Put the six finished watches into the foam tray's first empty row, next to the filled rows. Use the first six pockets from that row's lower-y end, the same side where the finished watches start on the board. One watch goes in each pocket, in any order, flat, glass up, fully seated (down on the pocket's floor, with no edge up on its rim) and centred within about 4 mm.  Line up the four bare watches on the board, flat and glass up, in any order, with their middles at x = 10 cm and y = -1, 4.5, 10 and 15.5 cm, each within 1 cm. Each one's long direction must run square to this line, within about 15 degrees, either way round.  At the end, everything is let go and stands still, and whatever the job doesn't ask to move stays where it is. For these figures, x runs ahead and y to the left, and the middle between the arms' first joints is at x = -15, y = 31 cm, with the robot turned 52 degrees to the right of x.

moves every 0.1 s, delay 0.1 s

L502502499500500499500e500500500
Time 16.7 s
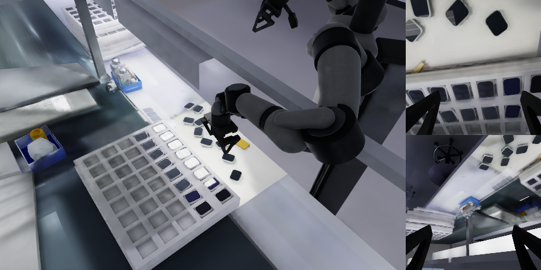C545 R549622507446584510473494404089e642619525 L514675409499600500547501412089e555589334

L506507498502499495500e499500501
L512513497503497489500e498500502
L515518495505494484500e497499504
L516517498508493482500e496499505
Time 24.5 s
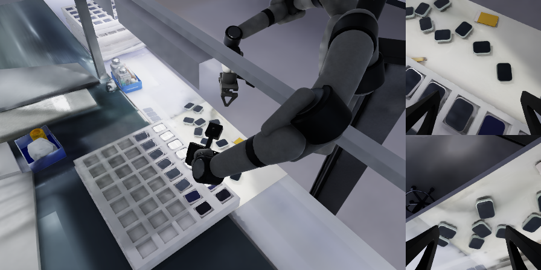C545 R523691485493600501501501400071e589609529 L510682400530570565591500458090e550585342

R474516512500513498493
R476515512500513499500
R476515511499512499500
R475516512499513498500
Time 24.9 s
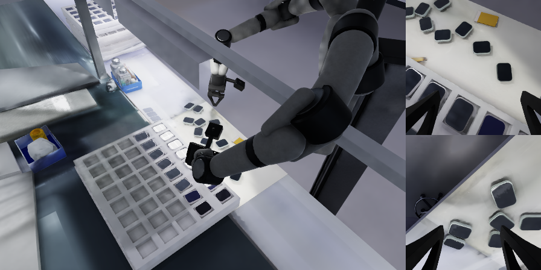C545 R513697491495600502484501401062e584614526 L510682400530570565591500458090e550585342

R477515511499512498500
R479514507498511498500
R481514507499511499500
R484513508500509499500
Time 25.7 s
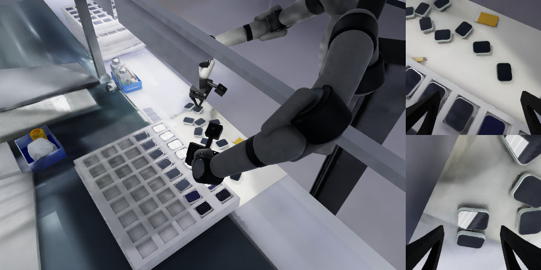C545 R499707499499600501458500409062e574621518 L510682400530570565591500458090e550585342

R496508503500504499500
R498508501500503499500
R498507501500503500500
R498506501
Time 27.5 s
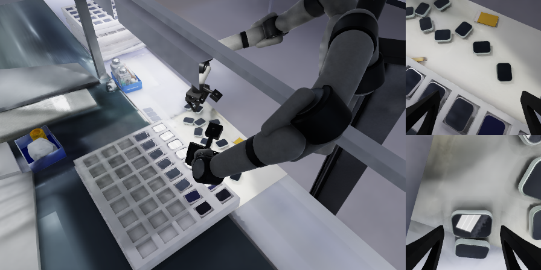C545 R496714500500600501451500413062e570626513 L510682400530570565591500458090e550585342

R500507500
R500507500
R500505500
R500503500
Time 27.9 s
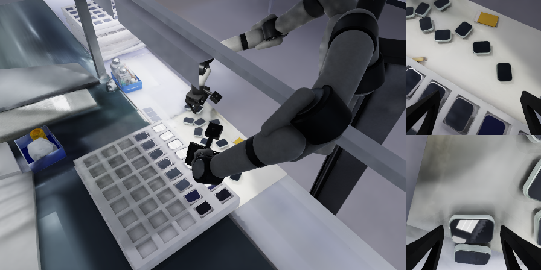C545 R495716500500600501451501413062e569627512 L510682400530570565591500458090e550585342

hold
hold
hold
R501501500499500500478
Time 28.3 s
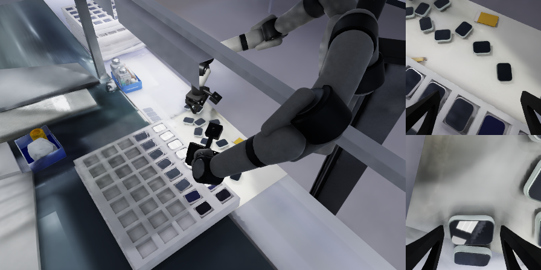C545 R495717500499600501450500413062e569627511 L510682400530570565591500458090e550585342

R501500500499500500478
R501500500500500499489
R501500500500500499494
R501500500500500500494
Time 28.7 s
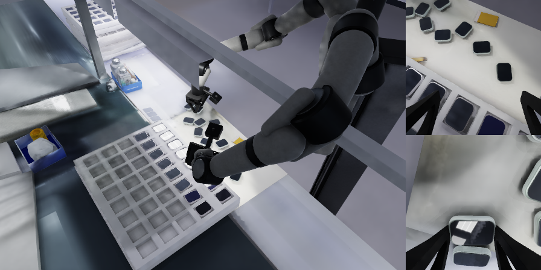C545 R495717500499600500450500413047e569627511 L510682400530570565591500458090e550585342

R501500500500500500494
R500500500500500500504
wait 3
R500497500
R500493500
R499487499
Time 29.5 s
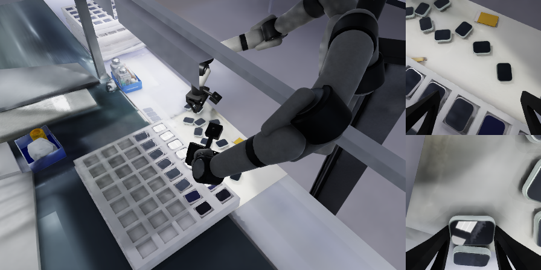C545 R495716500500600500451500413047e569627512 L510682400530570565591500458090e550585342

R499484501
R500481497501497501500
R504480491501493501500
R511487480500490501500
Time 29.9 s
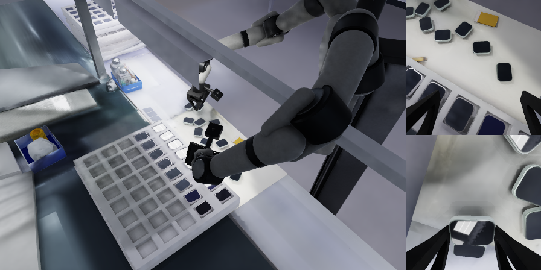C545 R497711498500600500454500411047e571625514 L510682400530570565591500458090e550585342

R516493475500488501500
R515496477500490500500
R515498477500490500500
R517499474501489500500
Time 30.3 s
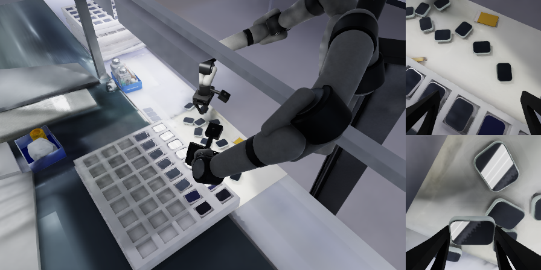C545 R502708487500600500468499405047e574624517 L510682400530570565591500458090e550585342

R520499470500488500500
R512499482500493500500
R511499485501493500500
R514500479501490501500
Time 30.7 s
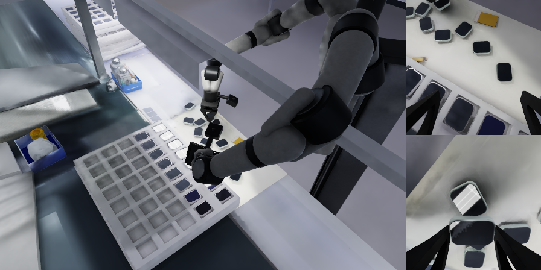C545 R509708477500600499482499402047e575624517 L510682400530570565591500458090e550585342

R519499468500487501500
R511499480500492500500
R510499482500492500500
R514499477500489501500
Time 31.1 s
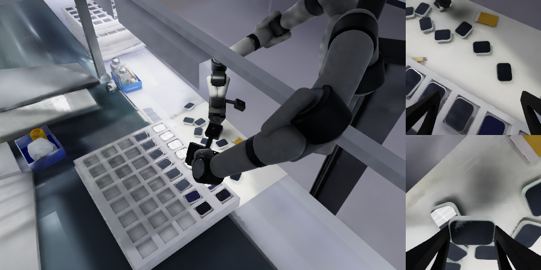C545 R515709468500600500494500400047e576625517 L510682400530570565591500458090e550585342

R519499467500486501500
R511498477500491500500
R510498480500492500500
R514498475500490501500
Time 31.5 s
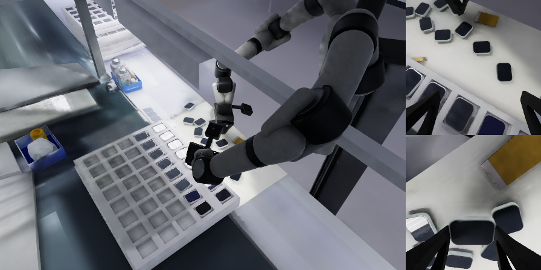C545 R521709459500600500509500400047e575627515 L510682400530570565591500458090e550585342

R520499468500486500500
R511498477499491500500
R509498479499492501500
R513499475500489501500
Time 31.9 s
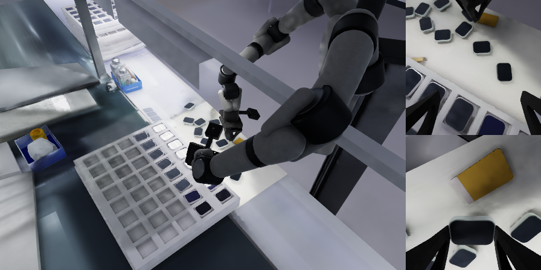C545 R527708449501600500522499402047e574629512 L510682400530570565591500458090e550585342

R520499468500486500500
R512497476499491501500
R510498479500492501500
R513499475500489501500
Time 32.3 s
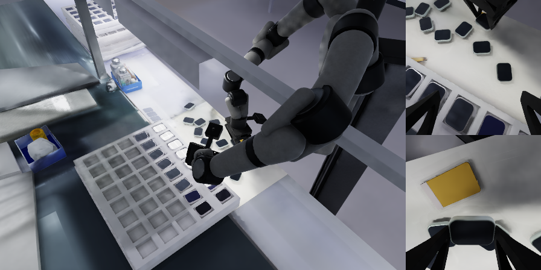C545 R534708439501600500536499407047e571631508 L510682400530570565591500458090e550585342

R519499467500486500500
R510499479500492501500
R510500480500492501500
R513501478500490500500
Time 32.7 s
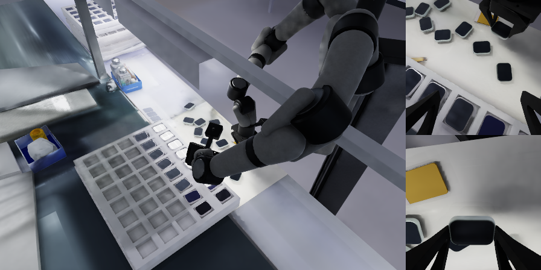C545 R539708429500600500549500413047e569633503 L510682400530570565591500458090e550585342

R517500473500489500500
R511499477500491500500
R507504485500493500500
R505507489500494500500
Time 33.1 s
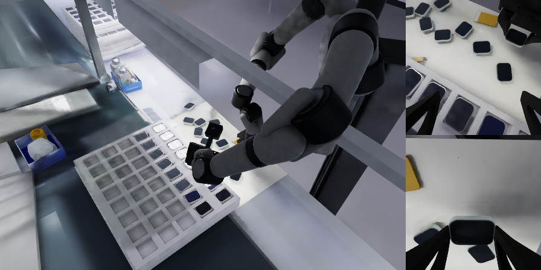C545 R545708421500600500560500420047e566635498 L510682400530570565591500458090e550585342

R507508490500495500500
R506506491500496500500
R504505493500496500500
R502504495
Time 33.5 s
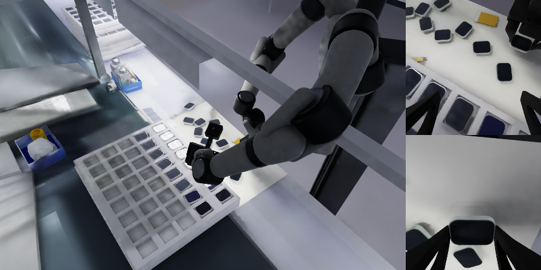C545 R547711417500600500565501424047e566637494 L510682400530570565591500458090e550585342

R502505497
R501506499
R501507500
R500507500
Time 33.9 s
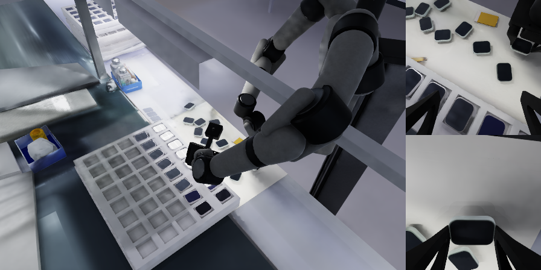C545 R547713416499600500566501424047e566639493 L510682400530570565591500458090e550585342

R500504499
hold
hold
hold
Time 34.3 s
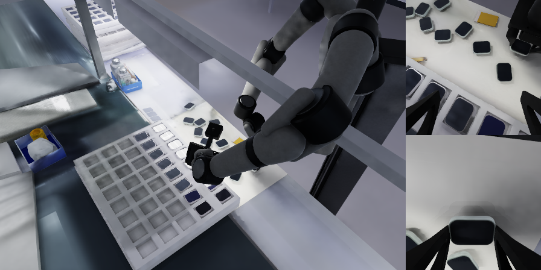C545 R548714416500600500566501425047e566639493 L510682400530570565591500458090e550585342

hold
hold
R500502500
R500503500
R500504500500501500500
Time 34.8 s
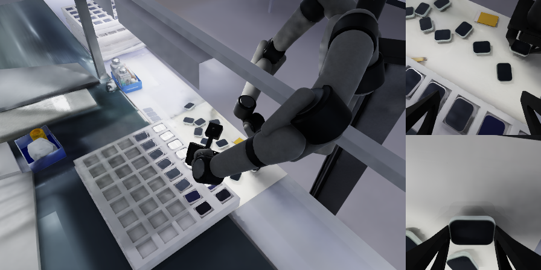C545 R547714416500600500566501425047e566639492 L510682400530570565591500458090e550585342

R501504500
R501504499
R500504500
R500502500
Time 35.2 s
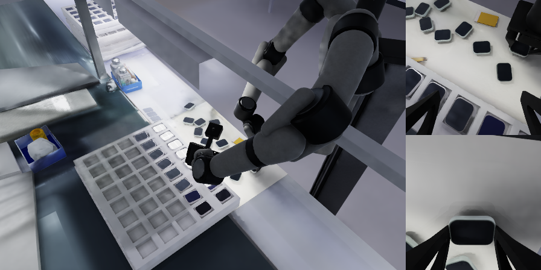C545 R548716416500600501566501425047e567640492 L510682400530570565591500458090e550585342

hold
hold
hold
R500500499499501500514
R500500499499501500508
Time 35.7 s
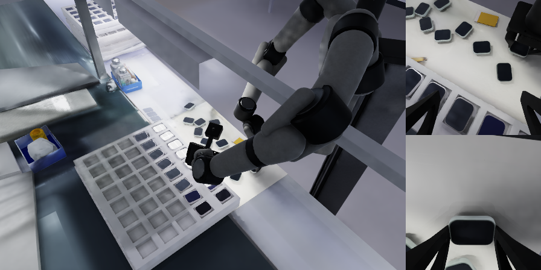C545 R548717416500600501566501424047e567641492 L510682400530570565591500458090e550585342

hold
hold
hold
hold
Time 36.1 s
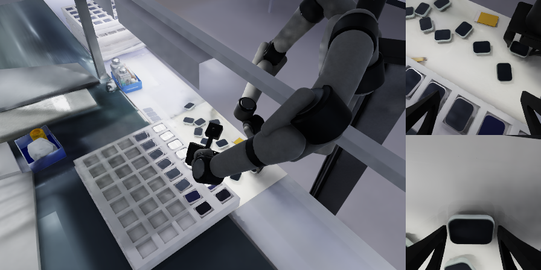C545 R548717416500600500565500424055e567641492 L510682400530570565591500458090e550585342

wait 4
R500497501500500499506 L500500500500500500494
R500493501500500499506 L500500500500500500494
R500488501 L500500500500500500488
R498484502 L500500500500500500488
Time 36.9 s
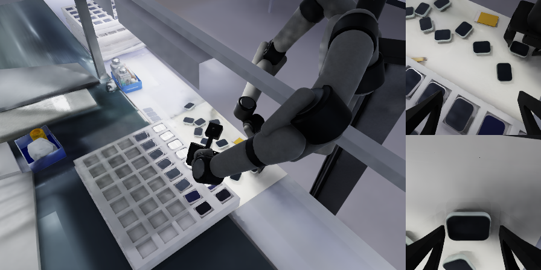C545 R548715415501600499565499424060e567640493 L510682400530570565591500458081e550585342

R494485508501503501500 L500500500500500500488
R490486515501507501500 L500500500500500500491
R483492526502511501500 L504501502499501500494
R479497532502512500500 L510502505498502500500
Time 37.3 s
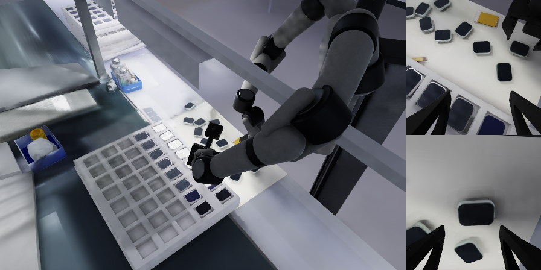C545 R545709418500600498560499420060e566636496 L510682400530570565591500458064e551585342

R483500530502510500500 L511502506
R484500528501511500500 L513502507498503501500
R483499528500512499500 L515503507496504502500
R479500532500513499500 L518503509497505502500
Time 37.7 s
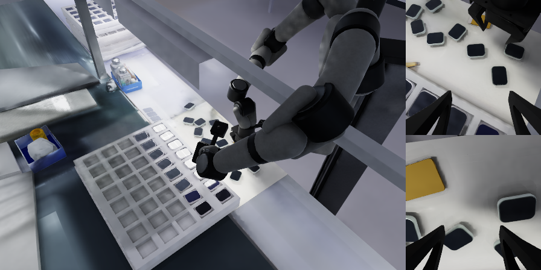C545 R538708430499600500546500411060e569633503 L515683402532572561589500454063e551584342

R488501521501507500500 L510501505498502502500
R489501521501508500500 L510502504498502502500
R485501526501511499500 L514503507497503502500
R479501533501513499500 L519504509497504502500
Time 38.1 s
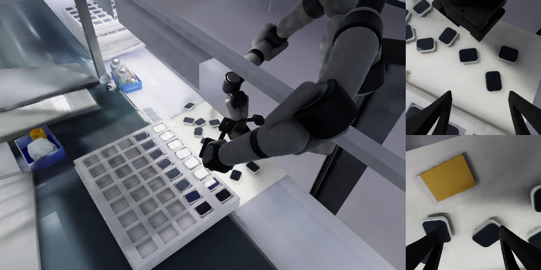C545 R531708439499600499534500406060e571631508 L521684405533575557587500450063e552582342

R488502523501508499500 L511502505498503502500
R489502522501508499500 L510501505498503502500
R485501525500511499500 L513503506497503502500
R478501533500514500500 L519503510497504502500
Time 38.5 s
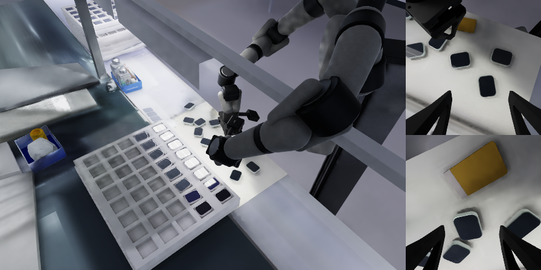C545 R525708448499600499521500402060e573629511 L526685407534578553584500446063e553581342

R488502524501509499500 L511502506498503502500
R489502521501508499500 L510502507499503502500
R484501525500510499500 L513504507498504502500
R478500532500513500500 L520505510497505502500
